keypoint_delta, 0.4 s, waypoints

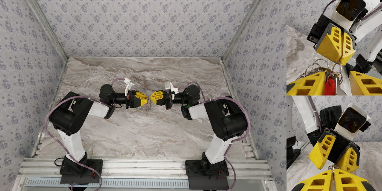R 40 671 403, -100 -5 -1, -1 2 100, 2. L 9 684 400, 100 -5 -8, -9 -57 -82, 27. Camera 871, 0 85 53, 100 0 0

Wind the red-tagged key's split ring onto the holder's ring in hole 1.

R499497500500505504500505495 L500500500500502503500497496
